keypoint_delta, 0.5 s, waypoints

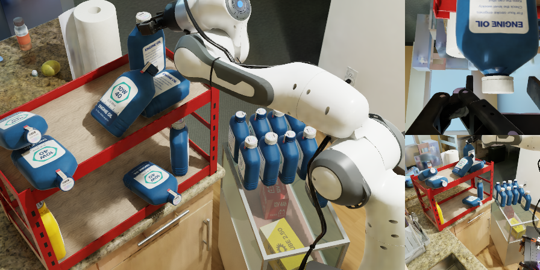R -138 772 1163, -63 51 58, -68 0 -73, 67. Camera 1315, 0 72 70, 100 0 0

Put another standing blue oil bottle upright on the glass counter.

R482506518494492500499492507
